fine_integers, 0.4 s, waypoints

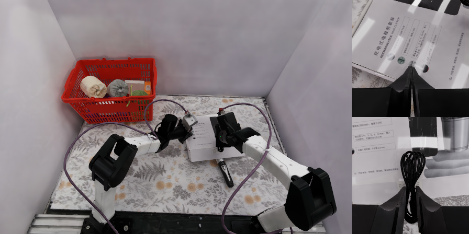R 348 -175 116, 59 2 -81, 3 -100 0, 15. L 414 -45 82, 46 -80 -39, -87 -50 -2, 0. Camera -86 41 858, 62 -1 -79, 2 -100 2
34842,-17502,11606,-29772,-424,-9693,1486,41352,-4519,8167,19363,-11425,12969,0

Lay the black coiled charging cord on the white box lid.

45361,-16254,9577,-28803,-2216,-10719,0,40866,-4246,7398,19602,-11449,12619,0
